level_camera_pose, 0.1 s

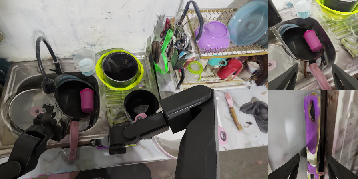R -25 808 123, -3 100 -1, -10 0 100, 46. L -243 669 202, 22 65 73, 96 1 -29, 60. Camera 823, 6 89 45, 100 -7 0
R494702281497600499490500600046 L439667300522565573596501471060

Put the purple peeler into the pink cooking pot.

R494702281497600499490500600039
